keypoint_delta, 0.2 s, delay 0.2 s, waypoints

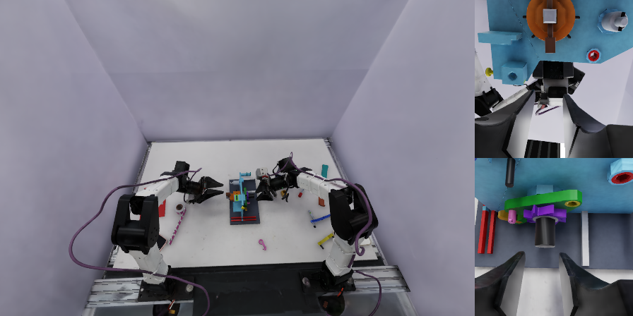R 93 790 400, -87 48 -8, -5 6 100, 37. L -78 731 396, 87 50 4, -5 1 100, 32. Camera 878, 0 79 62, 100 0 0

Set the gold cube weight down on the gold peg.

R506491499500505508502502499 L500501501500499502500498493
